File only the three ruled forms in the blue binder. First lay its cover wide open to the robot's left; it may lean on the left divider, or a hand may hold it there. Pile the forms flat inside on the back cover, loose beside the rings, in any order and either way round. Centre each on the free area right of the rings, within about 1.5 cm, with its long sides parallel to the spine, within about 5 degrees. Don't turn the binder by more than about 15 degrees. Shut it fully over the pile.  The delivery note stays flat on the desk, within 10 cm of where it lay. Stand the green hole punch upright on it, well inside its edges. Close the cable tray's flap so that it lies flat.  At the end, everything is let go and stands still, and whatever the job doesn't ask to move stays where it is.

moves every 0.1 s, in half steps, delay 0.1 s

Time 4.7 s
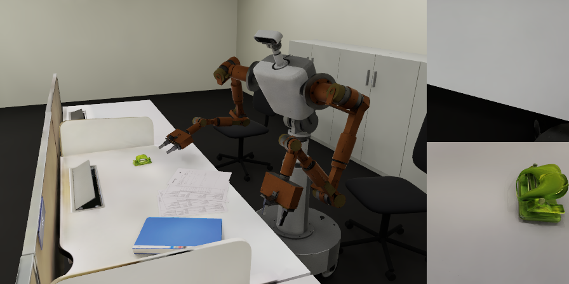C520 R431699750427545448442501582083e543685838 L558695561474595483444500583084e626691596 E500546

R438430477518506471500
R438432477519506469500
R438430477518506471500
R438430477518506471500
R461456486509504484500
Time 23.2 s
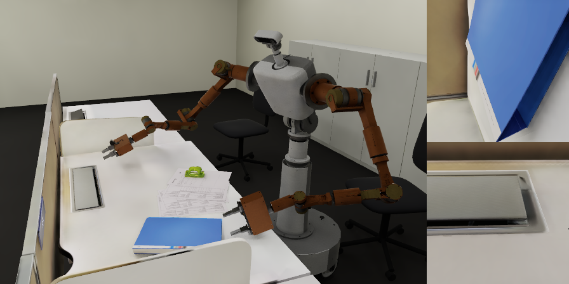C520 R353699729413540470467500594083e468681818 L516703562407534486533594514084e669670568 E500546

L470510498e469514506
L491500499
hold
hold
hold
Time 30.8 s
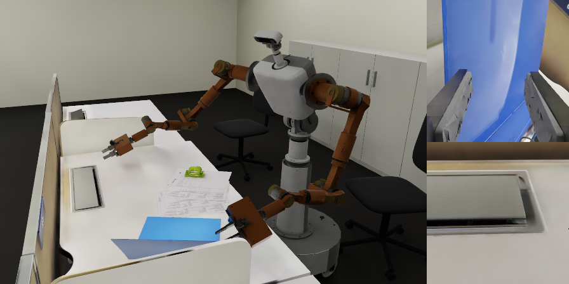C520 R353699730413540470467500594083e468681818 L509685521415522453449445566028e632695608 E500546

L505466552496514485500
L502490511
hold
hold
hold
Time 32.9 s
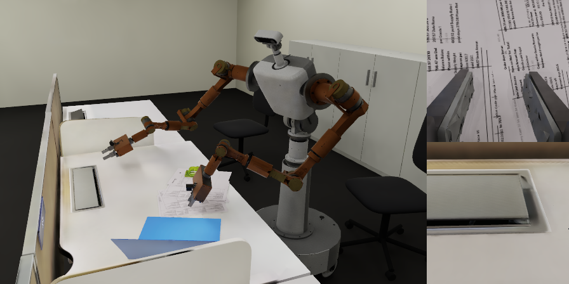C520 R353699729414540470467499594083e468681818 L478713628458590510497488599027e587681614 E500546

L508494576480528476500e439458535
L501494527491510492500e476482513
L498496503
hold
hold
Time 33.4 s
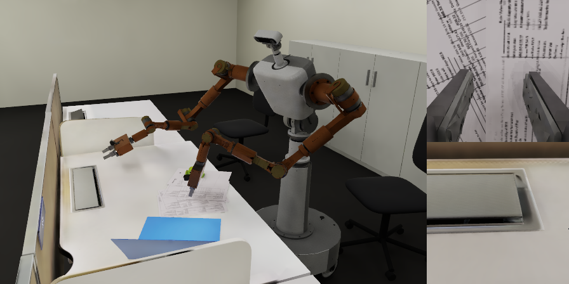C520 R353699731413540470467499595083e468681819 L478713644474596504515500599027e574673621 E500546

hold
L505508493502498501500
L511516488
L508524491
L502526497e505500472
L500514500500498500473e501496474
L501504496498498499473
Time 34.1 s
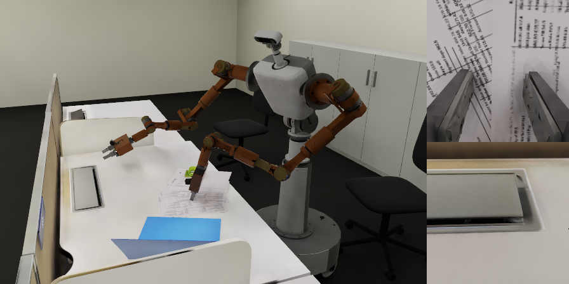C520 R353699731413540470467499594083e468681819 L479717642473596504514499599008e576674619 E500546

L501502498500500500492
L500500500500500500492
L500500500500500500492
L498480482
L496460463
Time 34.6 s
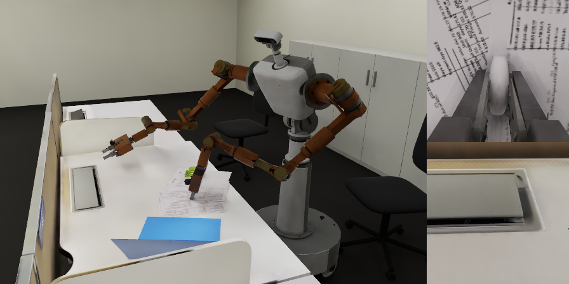C520 R353699731413540470467499594083e468681819 L479717642474597505514499599009e575672615 E500546

L492446434500498500492
L488440414500496500492e482468432
L487436406499494502492e482464427
L485436405
L487436406500496500492
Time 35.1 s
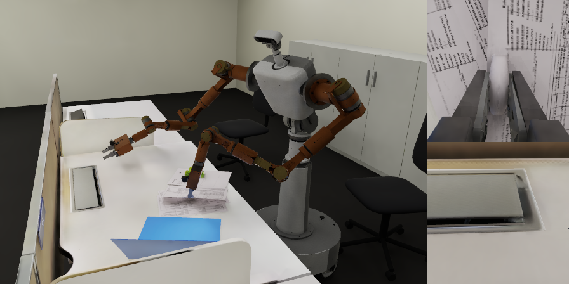C520 R353699731413540470467499594083e468681819 L477703623474596503511500599009e572667604 E500546

L487436406500494500492
L491462446
L499488484
hold
hold
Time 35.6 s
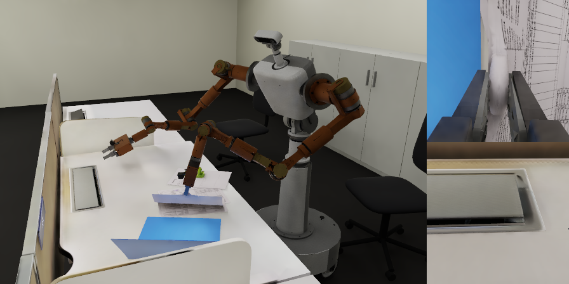C520 R353699730413540470467499594083e468681819 L475693608473596502507500600009e569661596 E500546

hold
L496504492e499498497
L484514470e497490491
L475526441499502497492e494482481
L469534411e490474472
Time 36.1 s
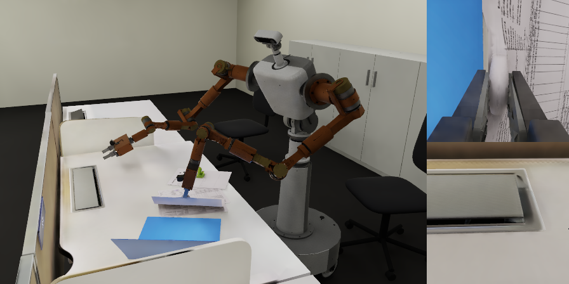C520 R353699730413540470467499594083e468681819 L473697603475597503509500600009e568659594 E500546

L468540388e492470465
L472544371e492466463
L480544363500496500492e490462462
L489542364e492460463
L498538372500496500492e492462465
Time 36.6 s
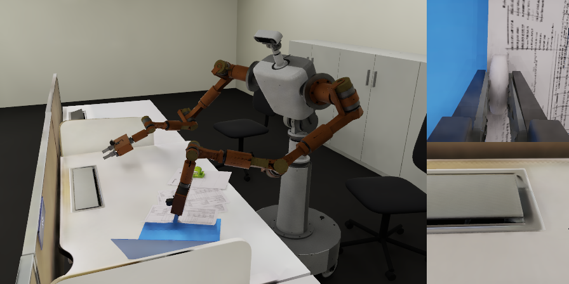C520 R353699730413540470467499594083e468681819 L466709569476597502509500600009e566651585 E500546

L505530390501494503492e496468471
L507520415e499478477
L506512448e499486487
L502502480e499494494
hold
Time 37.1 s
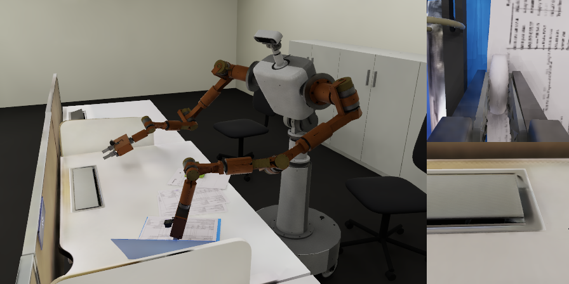C520 R353699730413540470467499594083e468681818 L468714550475597501505500600009e565645580 E500546

hold
hold
hold
L500500500500500500514
L500500500500500500506
hold
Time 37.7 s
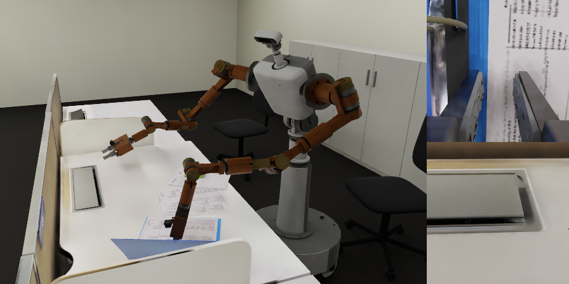C520 R353699730413540470467499594083e468681818 L468714551474597502506499600017e565645580 E500546

hold
hold
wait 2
L500484500
L500468500
L507458529500488500511
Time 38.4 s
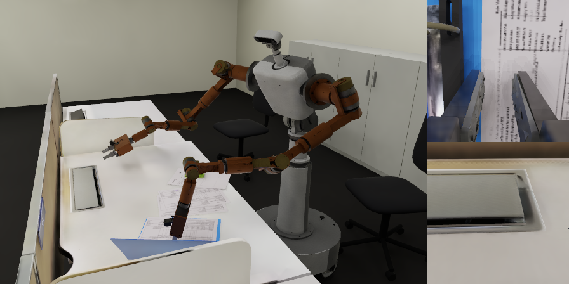C520 R353699730413540470467499594083e468681818 L467712551474597502506500600015e566646580 E500546

L515454556500476500511
L518458569498474499500
L518458569498474499500
L510476541500486500500
L503496509
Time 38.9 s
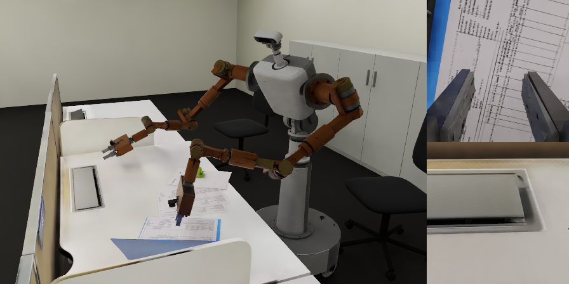C520 R353699730413540470467499594083e468681818 L470699566474597497485500599026e569652581 E500546

hold
hold
L503510527e504514512
L513536594497496498500e510542546
L529560670495492494500e516572586
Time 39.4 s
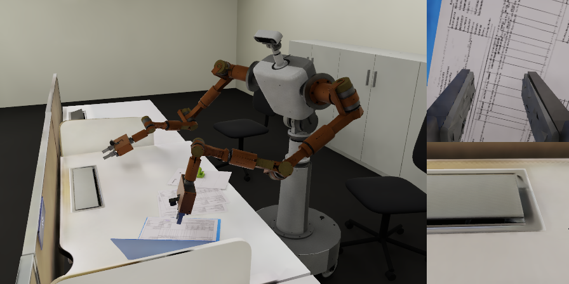C520 R353699730413540470467499594083e468681818 L472702572474596494483502598026e571657587 E500546

L546566726498490496500e527588616
L557550737502488501500e537586623
L558530704505488503500e538568609
L541512631505490503500e527542573
L518504554e513516531
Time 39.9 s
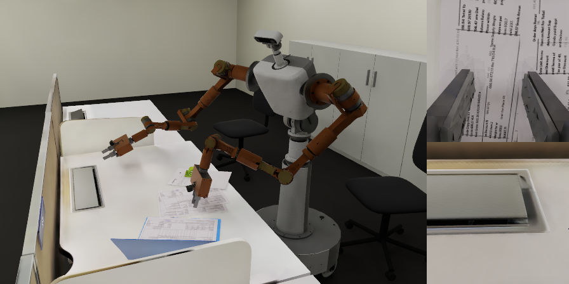C520 R353699729413540470467499594083e468681818 L485713624475597493473500596026e578674610 E500546

L504502508
hold
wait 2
L504508498
L506516495500496500500
L505522496
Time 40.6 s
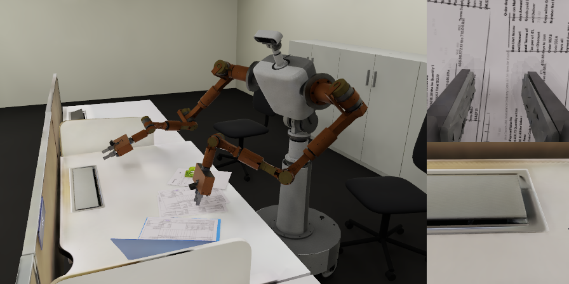C520 R353699729413540470467499594083e468681818 L485714625475597493471500596026e579675612 E500546

L501524498e507502486
L501516498500500500474e504498483
L501506498500500500474
L500500500500500500492
L500500500500500500492
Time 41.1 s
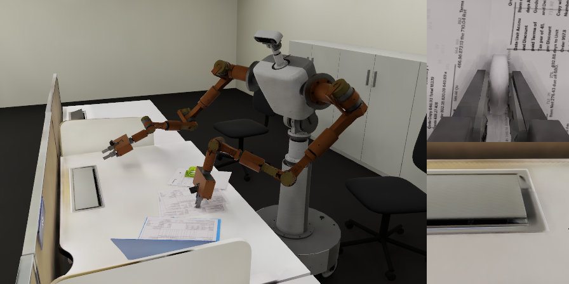C520 R353699729413540470467499594083e468681818 L486717624475596493470500595009e581676611 E500546

L500500500500500500492
L501480498
L501460496
L503436485
L505420475
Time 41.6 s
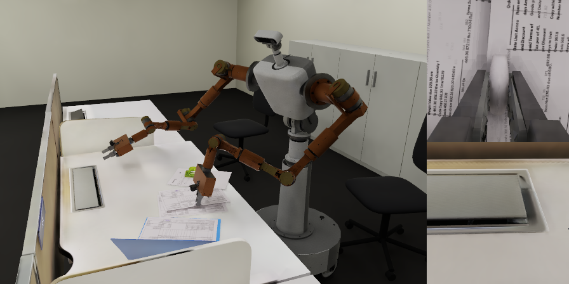C520 R353699729413540470467499594083e468681818 L486713623475597493470500596009e580675609 E500546

L504432452499512502492e487474445
L501448435500524500492e496472429
L502452423498528499492
L501450428500528500492
L501470457500514500492
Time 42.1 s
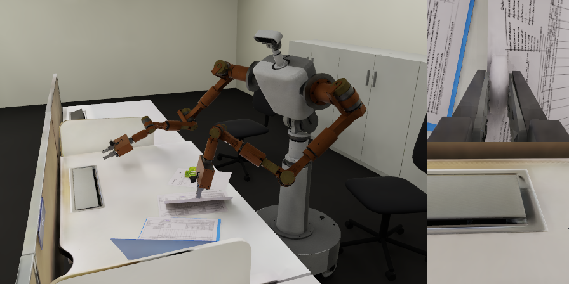C520 R353699730413540470467499594083e468681818 L487696607475597498490500600009e577668596 E500546

L500490486
hold
hold
hold
L495502497e501500498
L485510483500504500492e496494495
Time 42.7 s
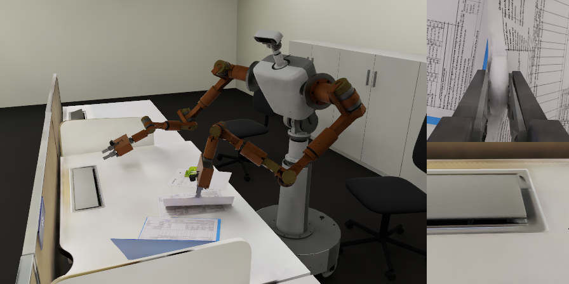C520 R353699729413540470467499594083e468681818 L487694604474597497490500600009e576665592 E500546

L472518463500506500492e491486489
L462524447499506497492e484476484
L454528429499508497492e479468481
L449530416501508498492e477464477
L452534404501506498492e477460474
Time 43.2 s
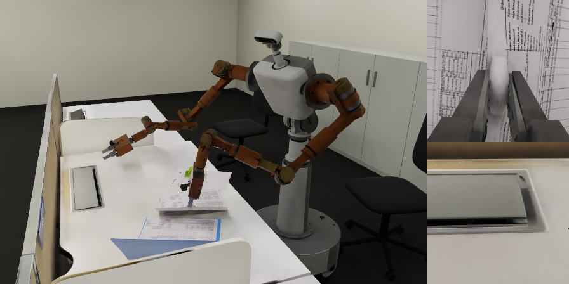C520 R353699729413540470467499594083e468681818 L477702590476597499498500600009e573660588 E500546

L457534397500506500492e477458474
L465532393500506500492e478458475
L474528394501504503492e480458476
L482524400501502503492e484462477
L491524408501502503492e485464480
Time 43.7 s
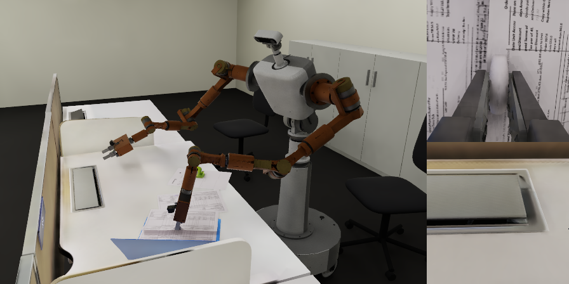C520 R353699729413540470467499594083e468681818 L469711563476597501503500600009e568650582 E500546

L495516423e487468484
L500512444e491476489
L498506467499502502492e495486494
L499500487e499496497
hold
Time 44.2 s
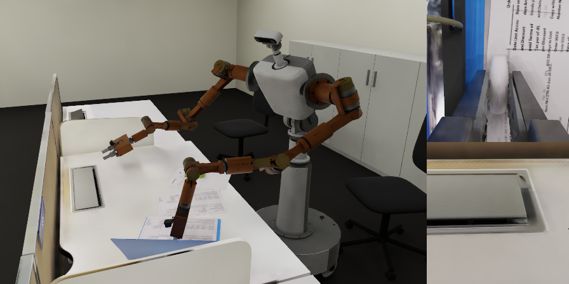C520 R353699729413540470467499594083e468681818 L468714550474597501505500600009e566645580 E500546

hold
hold
hold
L501500498500500500514
L500500500500500500506
hold
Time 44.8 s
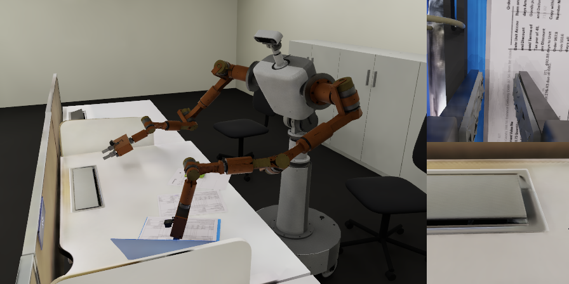C520 R353699729413540470467499594083e468681818 L468714550474597501505500600017e566645579 E500546

hold
hold
hold
hold
L500484500
L501468498
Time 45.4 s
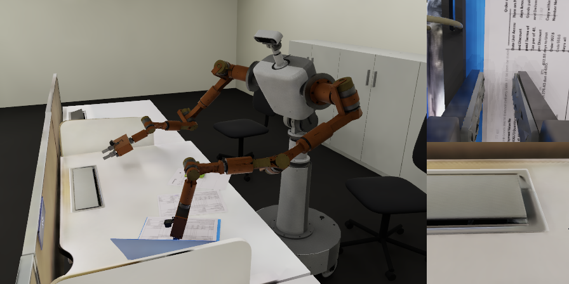C520 R353699729413540470467499594083e468681818 L468713550474597501505500600015e566646579 E500546

L508452537500484500511
L518442576500466500511
L515470549500480500500
L506496512
hold
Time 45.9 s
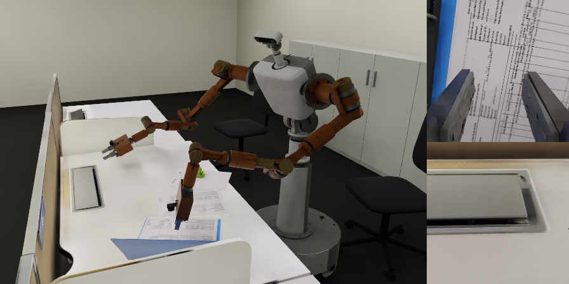C520 R353699729413540470467499594083e468681818 L470703560474597498491500600026e570650580 E500546

hold
L502508521e502510508
L510526577498498496500e509536533
L524544641496496495500e518566561
L535548688498494499500e531584582
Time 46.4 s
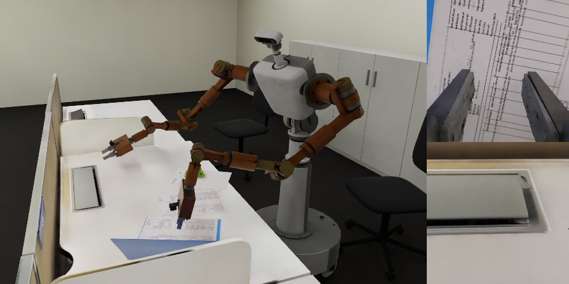C520 R353699729414540470467499594083e468681818 L472706569475597496488502599026e572655583 E500546

L548542694502492501500e537584587
L550526666503492502500e537568577
L535512607503494502500e525542552
L516506543e511518522
L504502508
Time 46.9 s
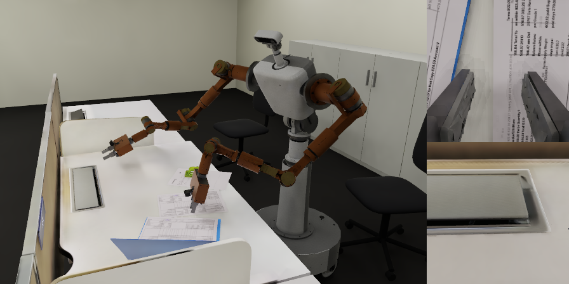C520 R353699729414540470467499594083e468681818 L482714609474597496482500598026e579671601 E500546

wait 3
L501508498
L504516498500498500500
L504522498
L501526498
L500516500500500500474
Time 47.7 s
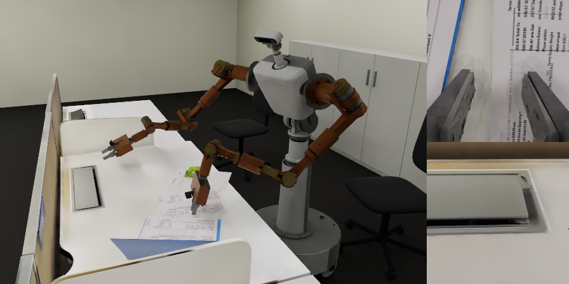C520 R353699729414540470467499594083e468681818 L482716609474596496481499598026e580673602 E500546

L500504500500500500474
L500500500500500500492
L500500500500500500492
L500500500500500500492
L499484504
L498468510
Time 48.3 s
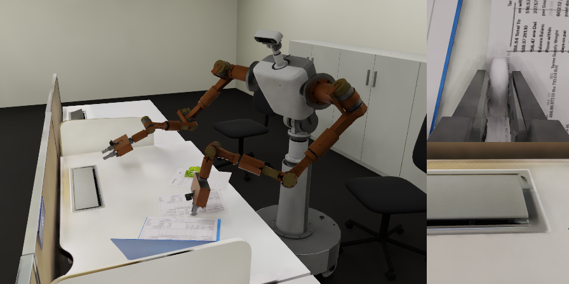C520 R353699729414540470467499594083e468681818 L482717608474597496481499598009e580672602 E500546

L497454515
L496442517
L498430510
L498422503
L497426462500516500492
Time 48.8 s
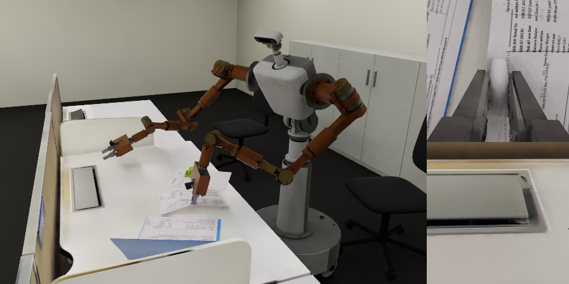C520 R353699729414540470467499594083e468681818 L482704610475597495481500598009e576669601 E500546

L498434423500532500492
L497462442499518502492
L497488483
hold
hold
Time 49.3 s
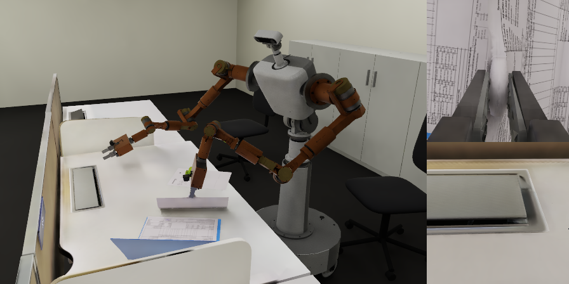C520 R353699729413540470467499594083e468681818 L481692601473596498495501600009e573663593 E500546

hold
L496504495e498498499
L486512478501502498492e496490492
L473522455499506497492e489482485
L462530432499508497492e485474480
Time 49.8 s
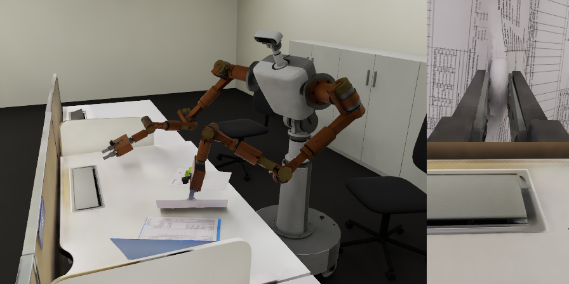C520 R353699729413540470467499594083e468681818 L478696598475597499497500600009e572661592 E500546

L458536413501506498492e484468474
L459540398500504500492e483464471
L465542388500504500492e483460469
L473540384500504500492e483458469
L484536387502504501492e485458473
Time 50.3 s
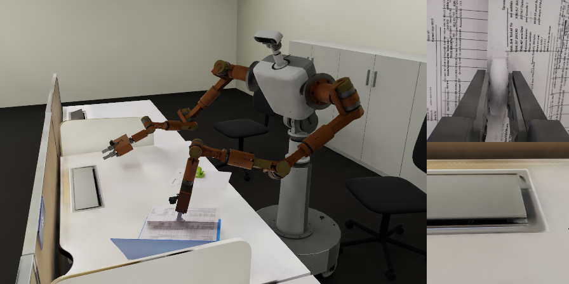C520 R353699729413540470467499594083e468681818 L469706574476597501503500600009e568654586 E500546

L491532397e488464475
L498526411499500502492e490468479
L501518432e497478483
L504512459e500488490
L501502484e503498495
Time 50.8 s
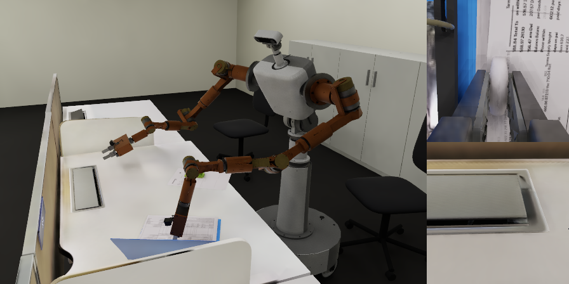C520 R353699729413540470467499594083e468681818 L468714550475597501504500600009e565645580 E500546

hold
hold
hold
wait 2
L500500500499500502514
L500500500501500503506
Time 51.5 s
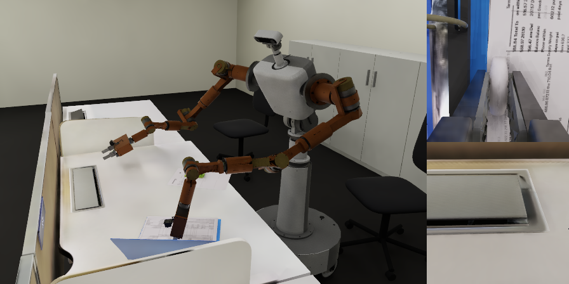C520 R353699729413540470467499594083e468681818 L468713550475597501504500600012e565644580 E500546

hold
hold
hold
hold
hold
L500484500
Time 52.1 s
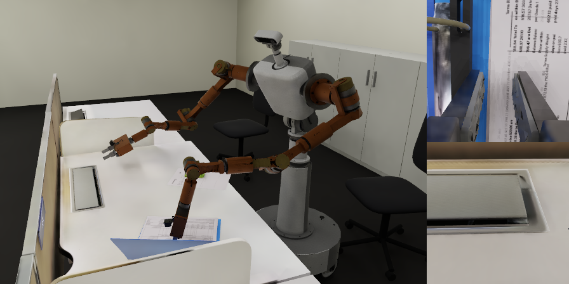C520 R353699729413540470467499594083e468681818 L468713550474597501504500600015e567646579 E500546

L500468500
L538452497504492512540
L576440496508484527540
L599446490510482531524
L601450487511480530500
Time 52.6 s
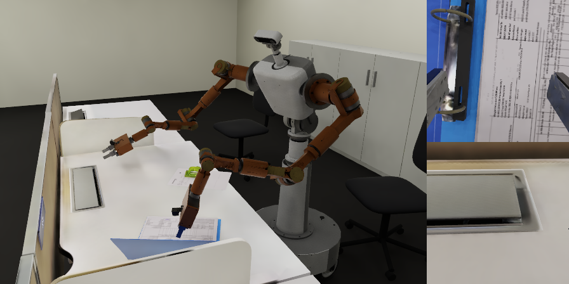C520 R353699731413540470467500595083e468681819 L475701551461592503498496600056e580656573 E500546

L559472492506488516500
L519498496
hold
hold
L497500508504502505500e505506503
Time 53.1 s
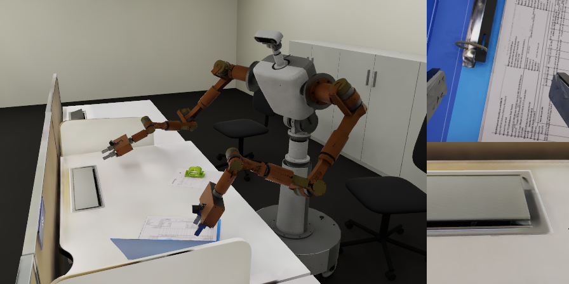C520 R353699728414540469466499594083e468681817 L488697548452588503490492599057e598666569 E500546

L488502521511502515500e516522516
L480502535521500529500e530542531
L480498540529496542500e547560548
L490492525532490552500e561572562
L509484497533480557500e573574573
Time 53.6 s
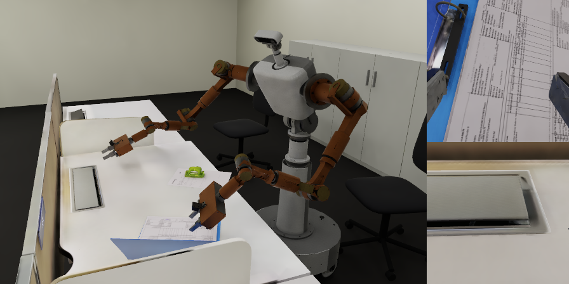C520 R353699729413540470467499594083e468681818 L483695555431570516494473596057e605675577 E500546

L537482457532468556500e584572583
L570488420527458553500e589564586
L600496394521450546500e592556588
L624506384517448539500e586544584
L631514389511452530500e574530573
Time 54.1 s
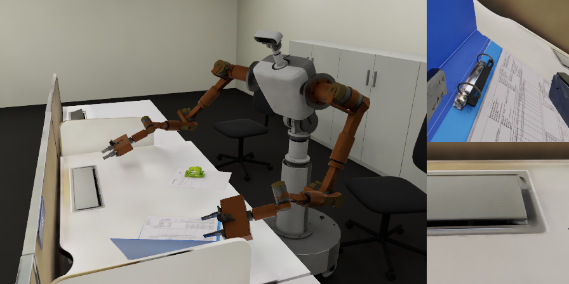C520 R353699729413540470467499594083e468681818 L498690537403525497483446582057e625691597 E500546

L615516412506460519500e556520556
L574512449503476509500e535510534
L531508483502492504500e514504512
L505500496
hold
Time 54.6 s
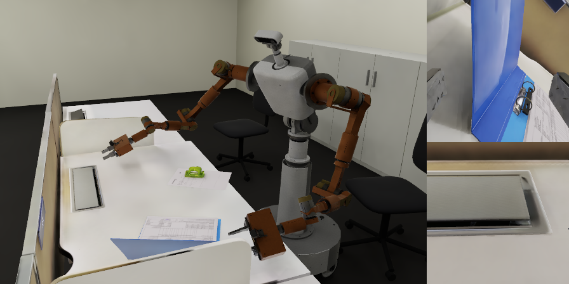C520 R353699728413540470467499594083e468681817 L519693520404514474471439574057e637696608 E500546

hold
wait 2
L490502493
L480506486
L477506484498500499500
L477504484
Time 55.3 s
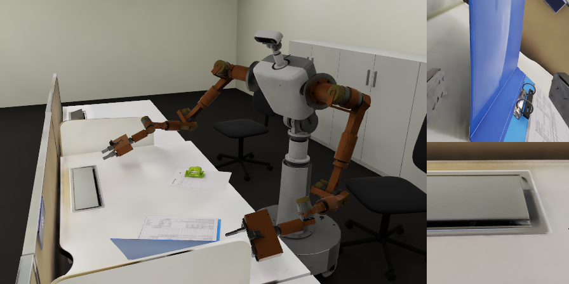C520 R353699728413540470467499594083e468681817 L516694519404513474472439574057e635695607 E500546

L479504485
L478502487
L475502487
L474504489
L474504489
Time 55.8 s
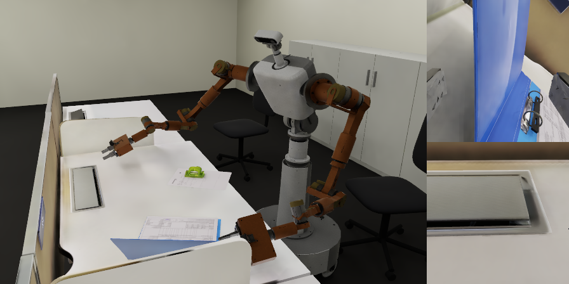C520 R353699728413540470467499594083e468681817 L510695515404514474471439574057e629694603 E500546

L474502489
L474502489
L474502489
L477502491
L477498498492504497478
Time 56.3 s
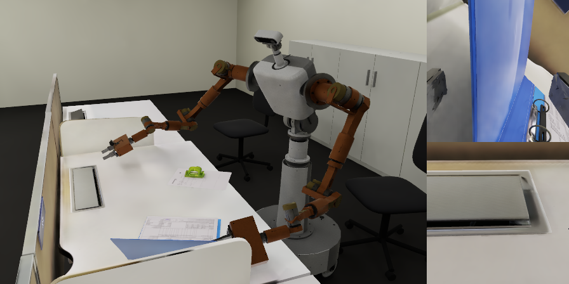C520 R353699729413540470467499594083e468681817 L504696513404514474471439574057e624692600 E500546

L475498507486508495478
L480496508489508495493
L492496514485514494492
L502494518477520491492
L505494521475522490491
